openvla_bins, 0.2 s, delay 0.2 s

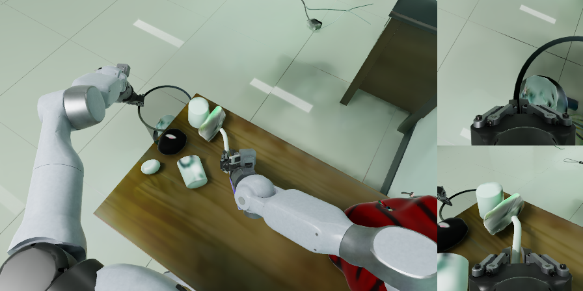R 29 17 1017, -20 -37 91, 98 -10 18, 19. L -326 -171 1275, 12 15 98, 99 11 -13, 4. Camera 980, 0 -46 -89

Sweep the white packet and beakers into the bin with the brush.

112 117 138 131 122 126 0 128 128 128 128 128 128 0
